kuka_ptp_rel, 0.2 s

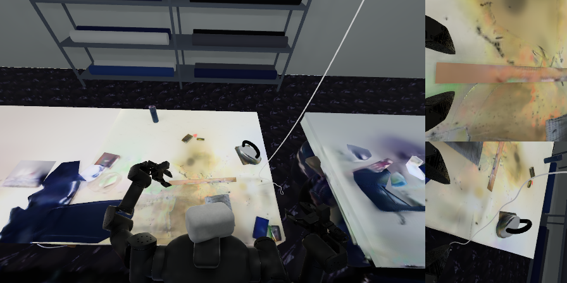R joints 21 -26 -71 -151 4 73 96, 275 -447 258, 76 30 -57, 39 -92 3, 92. L joints -40 46 -32 -79 -7 19 -84, 516 277 28, 5 -50 -87, -100 -9 0, 60. Camera -61 -7 1185, 64 -1 -77, 1 -100 2

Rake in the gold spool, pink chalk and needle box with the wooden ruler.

L: PTP_REL {A1 0.37, A2 -0.24, A3 -0.05, A4 0.60, A5 -0.10, A6 -0.67, A7 0.48}
L: GRIP(58.3)
